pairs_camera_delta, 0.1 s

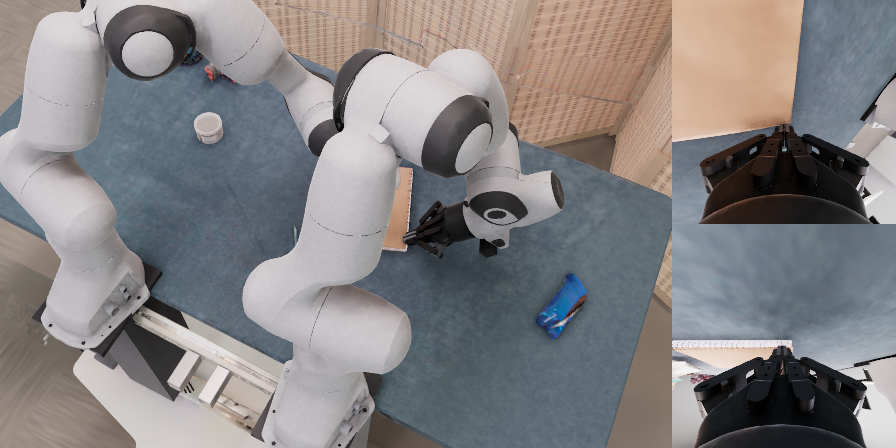R 158 29 1430, -71 27 65, -14 85 -51, 1. L -6 13 1437, -28 74 62, -3 63 -77, 1. Camera 1271, 0 -52 -86

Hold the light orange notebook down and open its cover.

R: position x=+1 y=+8 z=+14 rotation rx=-0.5 ry=+0.5 rz=-1.2 grip=-1 | L: position x=+6 y=-20 z=-36 rotation rx=-0.9 ry=+8.0 rz=-4.8 grip=-1
